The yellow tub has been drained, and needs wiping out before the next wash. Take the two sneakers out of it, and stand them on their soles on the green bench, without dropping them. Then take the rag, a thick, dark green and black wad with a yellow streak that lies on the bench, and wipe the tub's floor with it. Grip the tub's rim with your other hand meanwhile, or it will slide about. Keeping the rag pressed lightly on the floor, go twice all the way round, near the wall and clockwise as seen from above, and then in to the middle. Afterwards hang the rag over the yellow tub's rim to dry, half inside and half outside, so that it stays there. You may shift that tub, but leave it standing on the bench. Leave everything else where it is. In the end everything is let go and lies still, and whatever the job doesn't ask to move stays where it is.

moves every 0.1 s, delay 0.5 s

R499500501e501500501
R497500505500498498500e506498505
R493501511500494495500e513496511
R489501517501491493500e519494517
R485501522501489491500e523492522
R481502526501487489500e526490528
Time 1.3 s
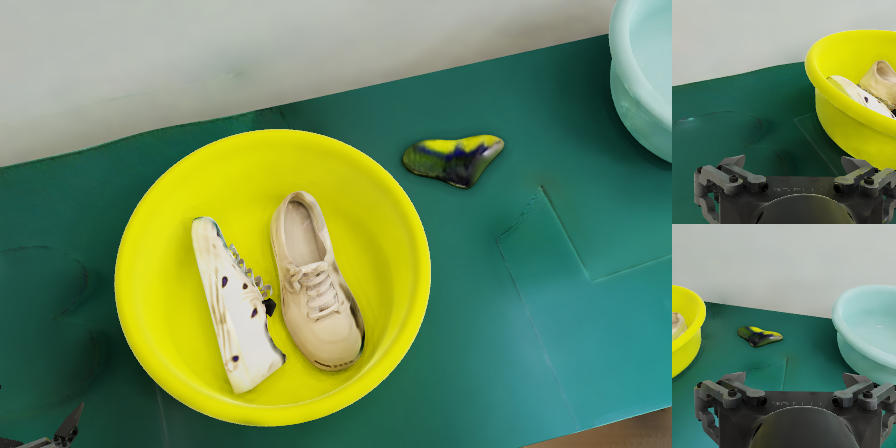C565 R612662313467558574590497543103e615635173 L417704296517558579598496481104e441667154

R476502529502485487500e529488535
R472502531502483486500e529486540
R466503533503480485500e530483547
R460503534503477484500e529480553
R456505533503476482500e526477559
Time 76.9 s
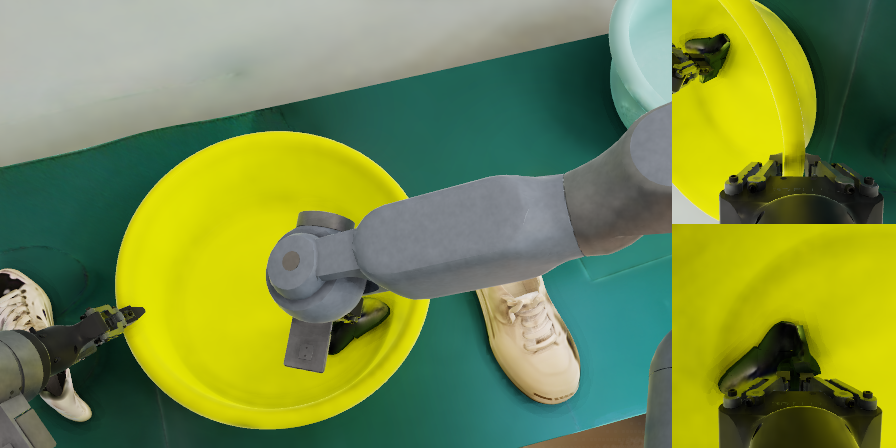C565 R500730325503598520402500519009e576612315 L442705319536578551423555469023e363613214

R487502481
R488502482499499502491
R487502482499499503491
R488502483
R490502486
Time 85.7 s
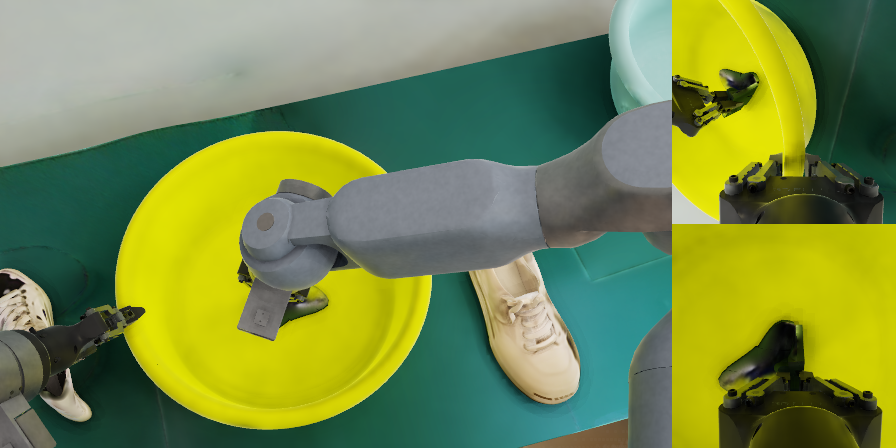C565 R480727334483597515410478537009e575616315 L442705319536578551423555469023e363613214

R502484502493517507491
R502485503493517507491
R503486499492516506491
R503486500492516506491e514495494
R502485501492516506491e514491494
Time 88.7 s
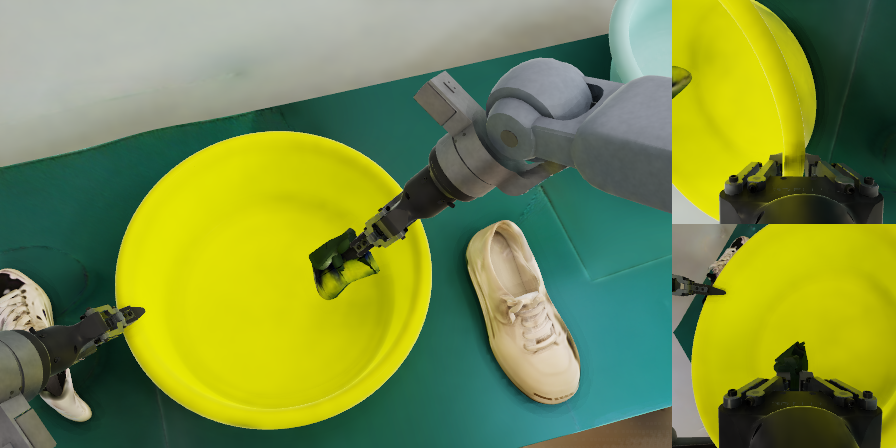C565 R506693332438576479549558564009e610591294 L442705319536578551423555469023e363613214

R511495501493508500491
R512495501492508500491e491481499
R515496501492508500491e486478500
R510497503496506500491
R510499502497505499491
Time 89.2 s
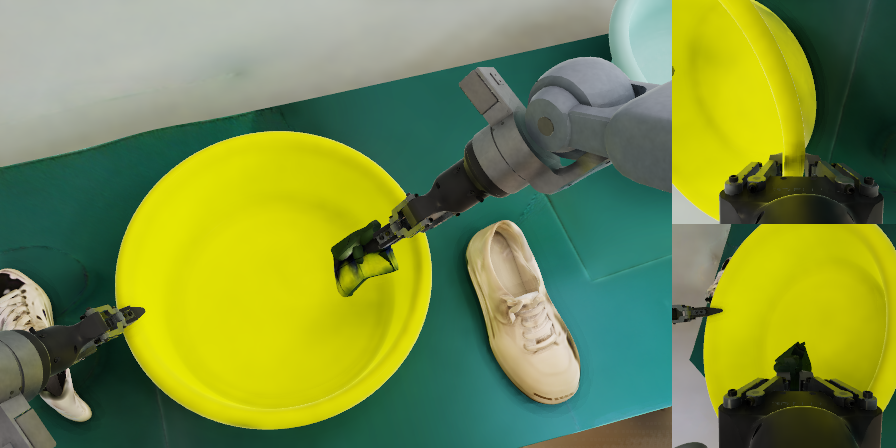C565 R513691333433571479558568544009e608582292 L442705319536578551423555469023e363613214

R511499500495505500491e489487501
R514500499494505500491e486485503
R515500501495505499491
R510499501497504499491
R509500500497503499491e486488504
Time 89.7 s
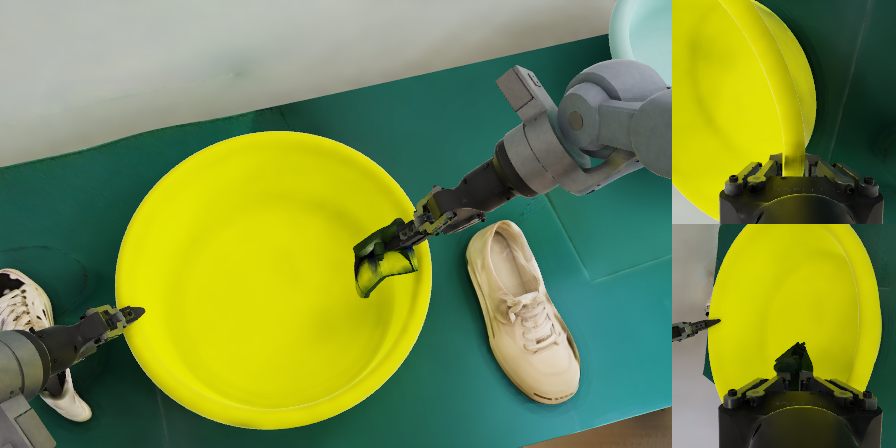C565 R519689332430568479563573528009e605575291 L442705319536578551423555469023e363613214

R509500499497503499492e481487506
R511502500497503499491
R510501500497503500492
R508500500497502500491e483492506
R507501500497502500491e476490509
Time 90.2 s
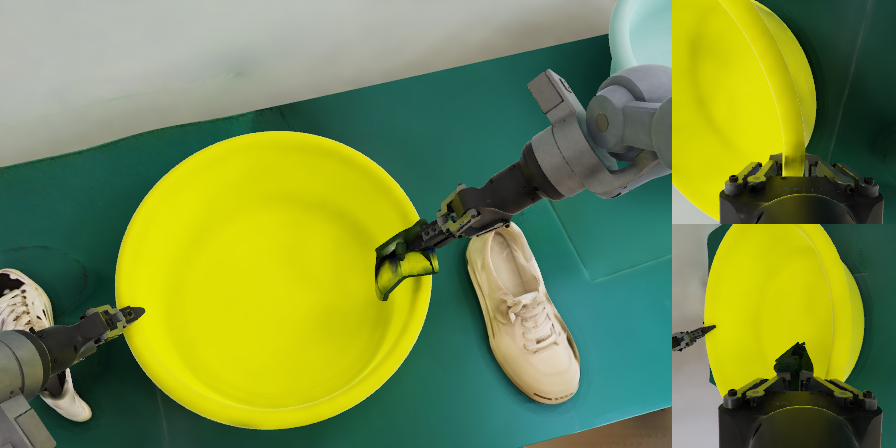C565 R526690332429567479566574516009e601571292 L442705319536578551423555469023e363613214

R507501501498502498491
R504500502
R501501501e480495508
R501503500e474495512
R503506500499500499491
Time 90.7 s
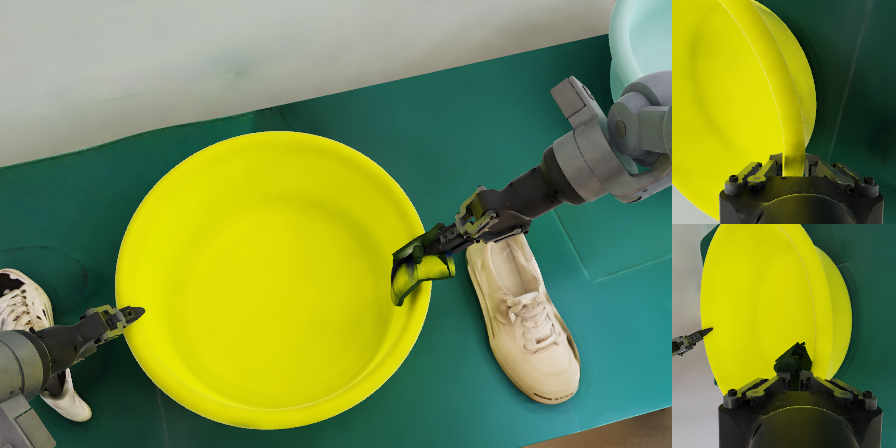C565 R530691331429567479567574509009e594567294 L442705319536578551423555469023e363613214

R502506500
R501504500499501500491e481501509
R500504500e476500511
R502506499499500500491
R502505499
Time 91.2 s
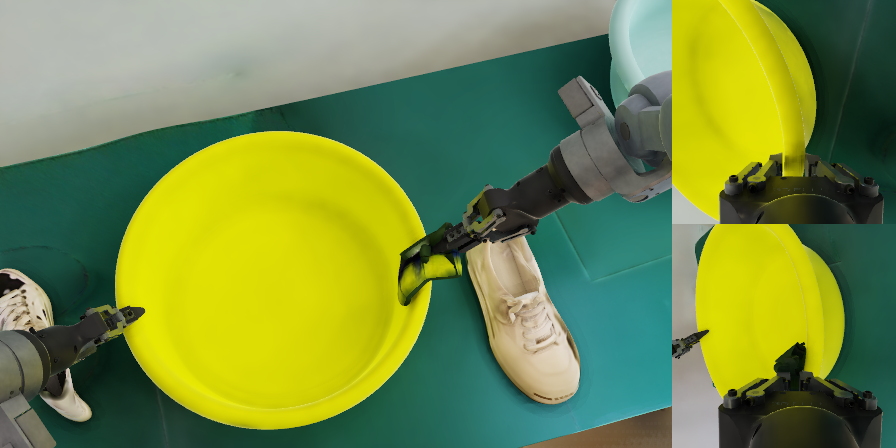C565 R532692332429567479568573507009e586565297 L442705319536578551423555469023e363613214

R502505500499501500491e487503507
R501504500e483502508
R501505499
R501505500499500500491
R501504500
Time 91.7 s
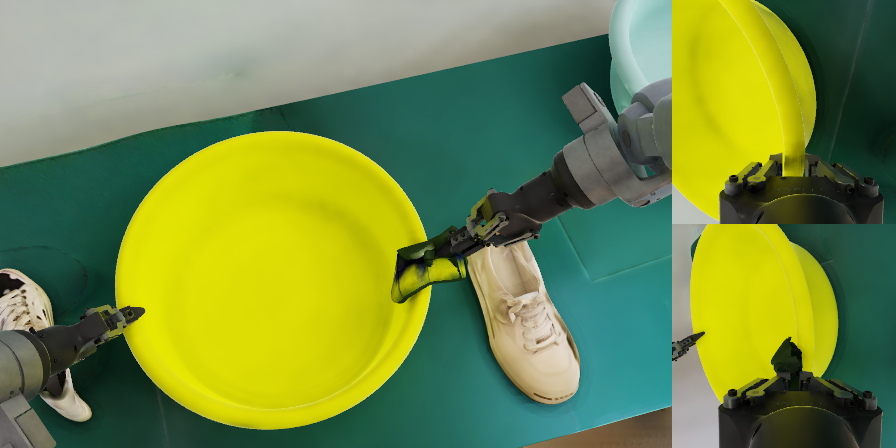C565 R534694332428567479567574504009e580566300 L442705319536578551423555469023e363613214

R500502500
Re494501502
Re494500502
hold
hold
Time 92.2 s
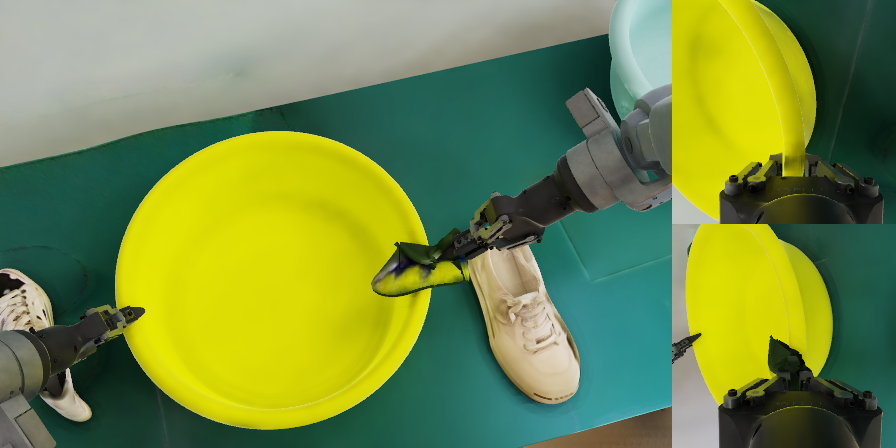C565 R534696331428567479568574503009e577567302 L442705319536578551423555469023e363613214

hold
hold
hold
hold
hold
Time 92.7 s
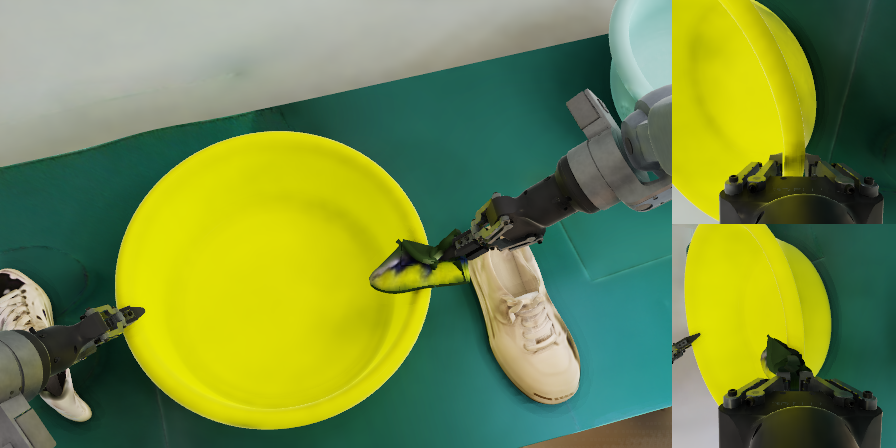C565 R535696331428567479568574503009e576568302 L442705319536578551423555469023e363613214

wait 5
R499499500 L500500500500500500540
R498498500 L500500499500500500540
R497497500 L501499500500500500540
R496495500 L503496501501501500523
R496495499 L501491498501501500509
R497496499 L499487496
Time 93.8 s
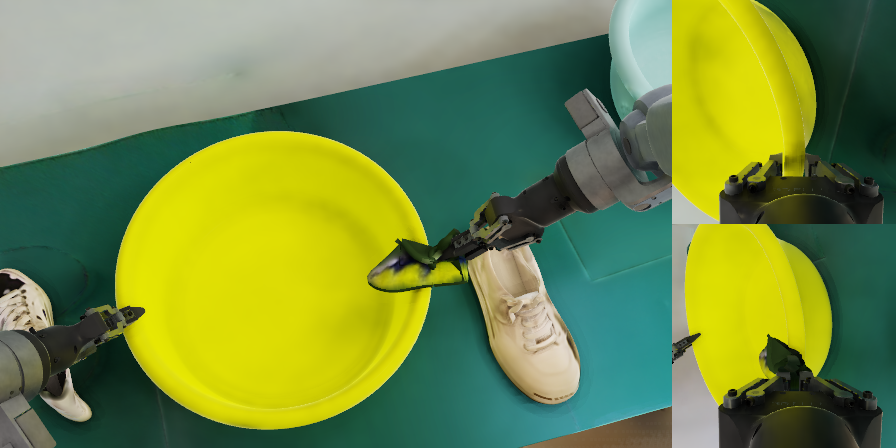C565 R534696332428566479568574503009e575567302 L442706319535579551423555468037e363613214

R497497499 L497487495
R497497499 L498488495
R498498499 L499492498
L499493498
L498492497
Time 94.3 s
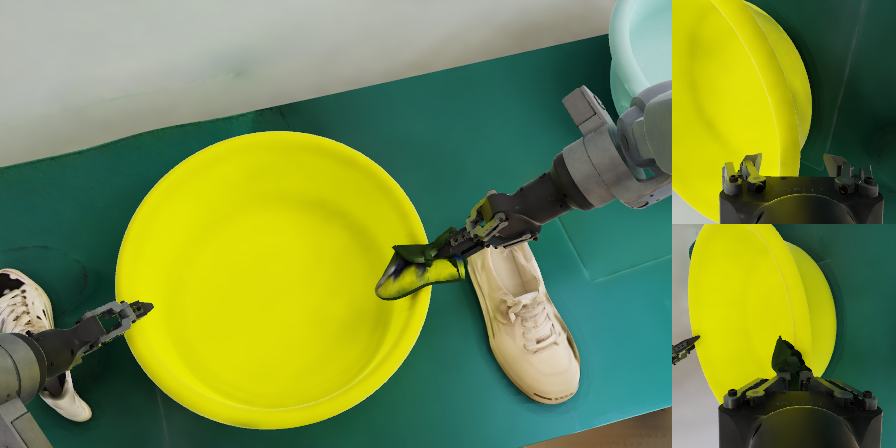C565 R533694332428566479567574503009e575567302 L441704318535579551422554469069e363613211

L498491497
R499499500 L499492497
L499492497
L499493497
L499493498
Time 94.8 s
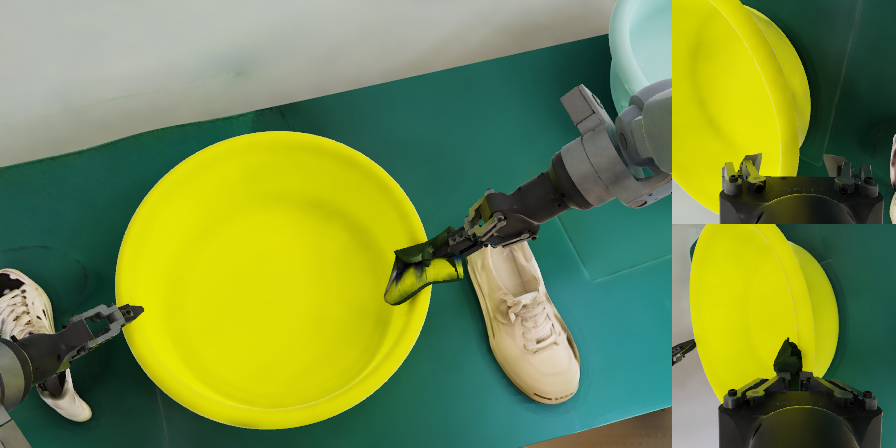C565 R532694331428566479567574503009e574566302 L439701315535579551422554469069e364614206

R499499500 L500494498
L500494499
L500494498
L499494498
L499494498
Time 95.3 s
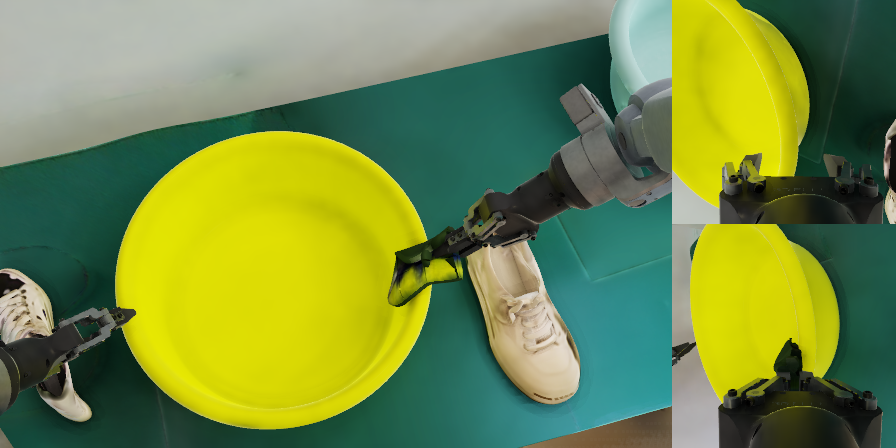C565 R532694331428567479568574503009e574566302 L438698313535579551422554469069e365614201

L499494499
L500494498
L500494498
L499495498
L499495499
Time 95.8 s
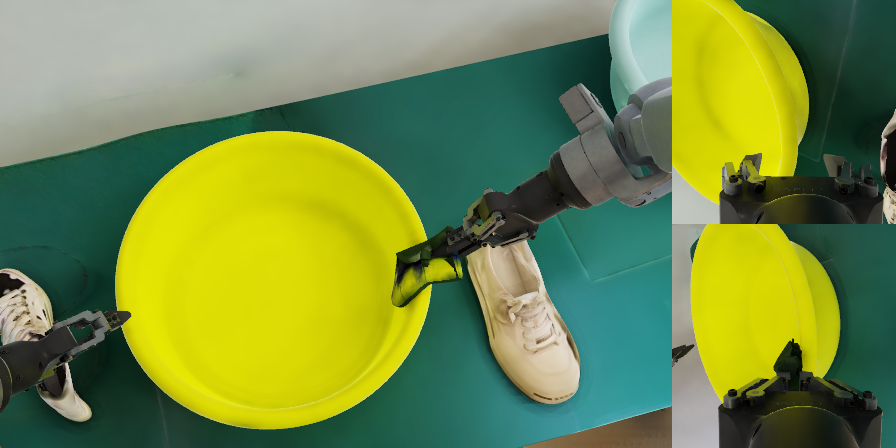C565 R532694331428567479568574503009e574566302 L437696312535579551422555469069e366615198

L500496500
L501497500
hold
hold
hold
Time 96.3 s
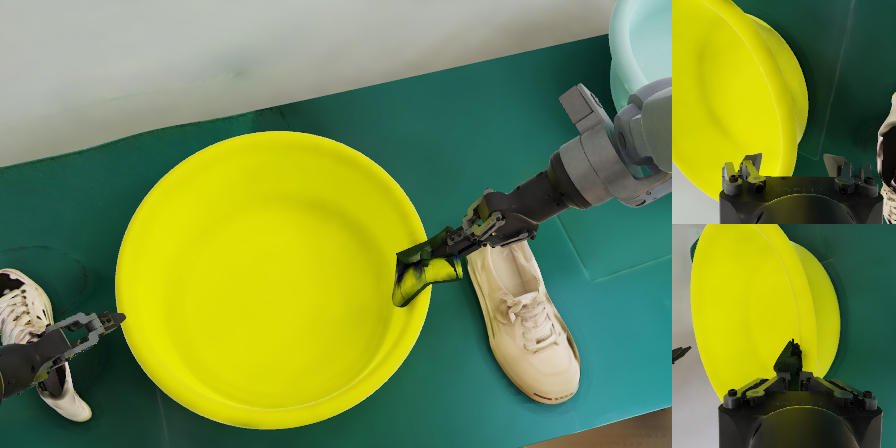C565 R532694331428566479567574503009e574566302 L437694311535579551422555469069e366615196

hold
L509488503497496495500
L517478505494492490500
L523475508494491488500
L525479508493490488500
L528485508493490488500
L531489508493490488500
L532495508493490488500
